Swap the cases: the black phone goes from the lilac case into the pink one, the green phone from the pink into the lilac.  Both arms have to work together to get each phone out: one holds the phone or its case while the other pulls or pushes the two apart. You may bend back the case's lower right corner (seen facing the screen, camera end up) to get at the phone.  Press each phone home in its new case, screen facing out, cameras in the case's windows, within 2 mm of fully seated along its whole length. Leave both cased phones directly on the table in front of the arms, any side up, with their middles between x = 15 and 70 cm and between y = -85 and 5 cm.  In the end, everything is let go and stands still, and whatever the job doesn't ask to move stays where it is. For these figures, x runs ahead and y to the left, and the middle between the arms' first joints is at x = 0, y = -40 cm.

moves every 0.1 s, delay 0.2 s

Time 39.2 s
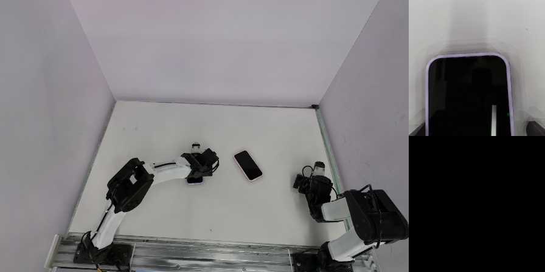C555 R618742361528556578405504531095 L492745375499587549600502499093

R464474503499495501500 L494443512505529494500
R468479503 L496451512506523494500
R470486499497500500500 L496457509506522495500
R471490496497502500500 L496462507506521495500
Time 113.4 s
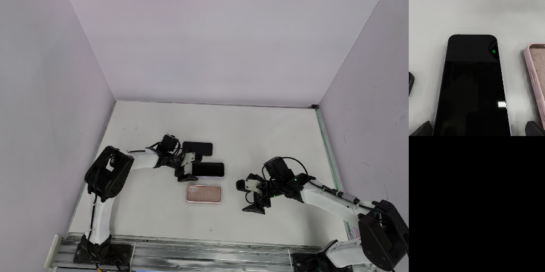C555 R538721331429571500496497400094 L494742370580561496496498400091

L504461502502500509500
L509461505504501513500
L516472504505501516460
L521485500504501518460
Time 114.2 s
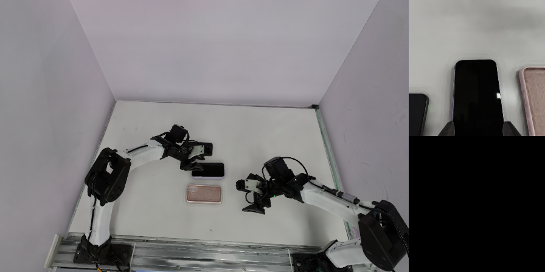C555 R538721331429571500496497400094 L500730372573568495495498400048

L497524502502498509500
L498520503503498506500
L497519502502498506500
L496521500502498506500
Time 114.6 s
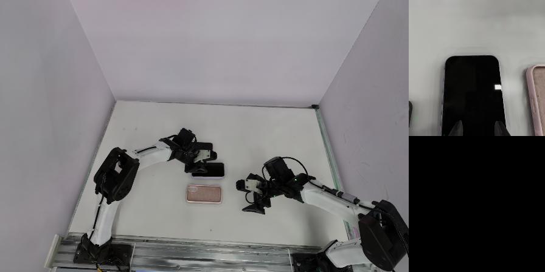C555 R538721331429571500496497400094 L504738370566575494495496400033

L492525497500498509500
L489527495499498511500
L485532492497498513500
L485531492497498513500
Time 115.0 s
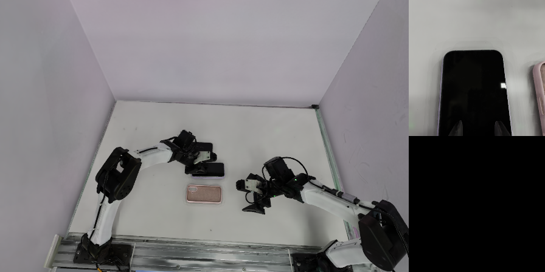C555 R538721331429571500496497400094 L504741371566575494496496400033

L483534490496498515500
L481536489495498516500
L480539488495497516500
L479541487494497517500
L478543486494497518500
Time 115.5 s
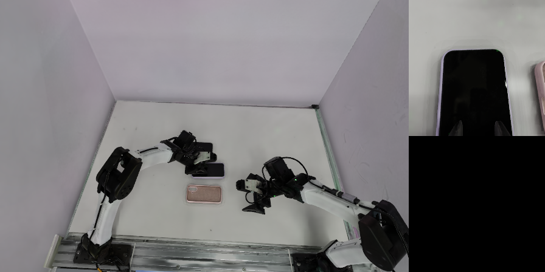C555 R538721331429571500496497400094 L504742371566575494496496400032

L476544485493497519500
L475547484492497519500
L475548484492497520500
L475547484493497519500
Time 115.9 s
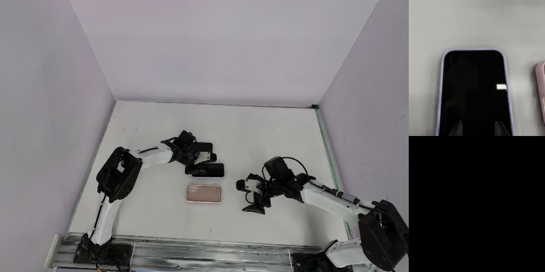C555 R538721331429571500496497400094 L504742371566575495496496400032

L475547484493497519500
L475547484493497519500
L475547484493497519500
L475547484493497519500
L475547484493497519500
L475547484493497519500
L475547484493497519500
L483532489496498514500
L491517495499499509500
L496504498502499506500
L500491501503500503500
L498481501503500504500
L496471501503500504500
L485464507503500502540
L475458514504500499540
L474457518506501497540
L470461528506502494520
L471467530506503494514
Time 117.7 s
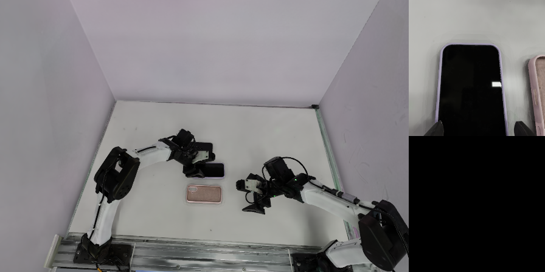C555 R538721331429571500496497400094 L501740370564577492497493400070

L472472531505505493500
L481479522505505495500
L481489521503506496500
L480500520501506497500
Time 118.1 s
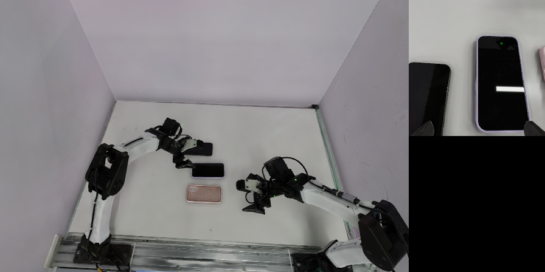C555 R538721331429571500496497400094 L490732382570572498500497400089

L477502525500506496500
L479501521501505497500
L481500518501504497500
L487499513501505496500
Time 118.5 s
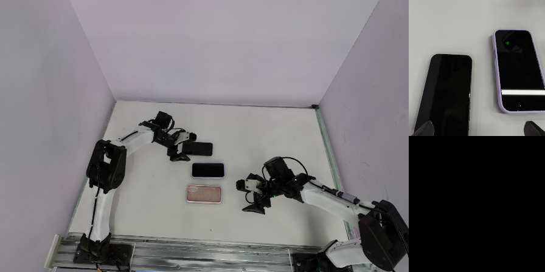C555 R538721331429571500496497400094 L484732391573569497498497400089

L491498513501505496500
L492500511501505496500
L492499508501504497500
L495499505501504497500
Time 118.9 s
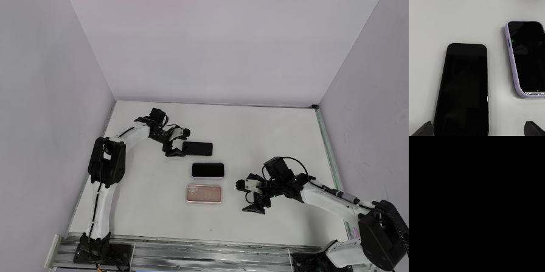C555 R538721331429571500496497400094 L479734397575566496497497400089

L499498504501504497500
L500499504501504497500
L500500503501503497500
L499501503501503497500
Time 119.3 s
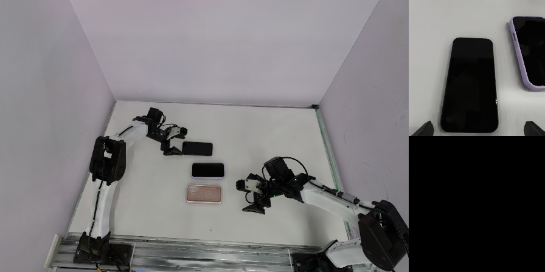C555 R538721331429571500496497400094 L477736399577563495496497400089

L499500504502503497500
L500498504502503498500
L501495503503503498500
L502492503503502499500
